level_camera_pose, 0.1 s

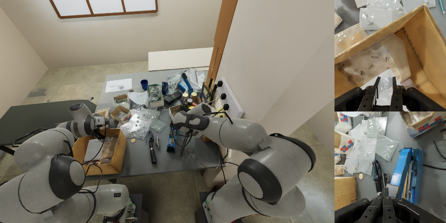R 20 860 559, -47 85 23, 87 49 -5, 0. L -495 878 486, 0 100 -1, 88 0 -48, 25. Camera 1082, -3 77 64, 100 3 0
R505715390453585523587549495000 L376720372500600499588500452025

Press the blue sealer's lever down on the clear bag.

L376722372500600499587500451000
